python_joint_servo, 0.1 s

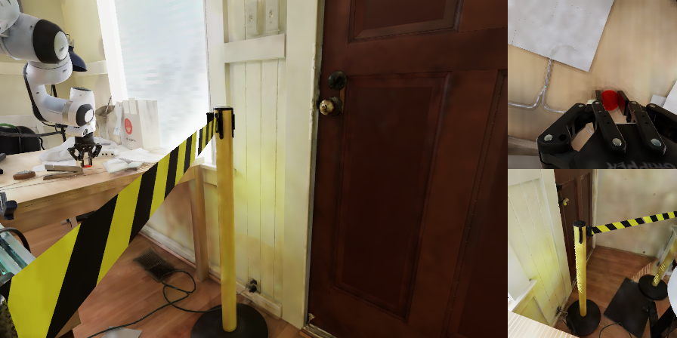R joints 39 65 14 -73 0 150 138, 499 622 14, 2 31 -95, 100 -7 0, 30. Camera -21 -697 329, 78 56 -28, 58 -81 -1
arm.servo_j([0.680, 1.133, 0.242, -1.268, 0.000, 2.626, 2.405])
arm.gripper.move(0.030)

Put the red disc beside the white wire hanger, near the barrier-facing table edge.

arm.servo_j([0.644, 1.052, 0.266, -1.377, 0.013, 2.658, 2.385])
arm.gripper.move(0.000)
